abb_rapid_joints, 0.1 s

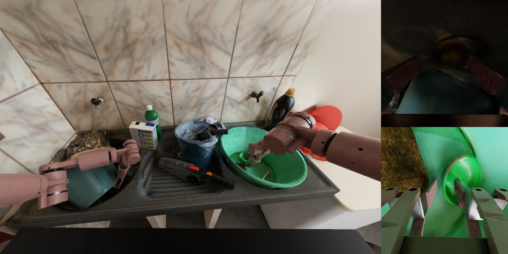R joints -15 105 -102 -51 28 -1 119, 604 -389 -38, 40 -4 -91, 85 -36 39, 32. L joints -120 -81 145 -73 -26 99 35, 447 412 -33, -7 40 -92, -99 6 11, 80. Torso joints 144. Base. Camera 56 -1 716, 77 0 -63, 0 -100 0
T_ROB_R: MoveAbsJ [-15.1,105.0,-102.1,-50.9,27.7,-0.8,118.6], vmax, fine, tool0;
T_ROB_R: g_MoveTo 32.1;
T_ROB_L: MoveAbsJ [-119.9,-80.5,145.5,-72.8,-26.4,99.1,34.6], vmax, fine, tool0;
T_ROB_L: g_MoveTo 80.3;
Set_torso [143.8];
Set_base [0.0,0.0,0.0];

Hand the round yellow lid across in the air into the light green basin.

T_ROB_R: MoveAbsJ [-14.6,105.5,-102.7,-51.7,27.7,-0.8,118.7], vmax, fine, tool0;
T_ROB_R: g_MoveTo 33.7;
T_ROB_L: MoveAbsJ [-119.0,-81.4,147.2,-70.7,-24.6,98.7,33.9], vmax, fine, tool0;
T_ROB_L: g_MoveTo 81.4;
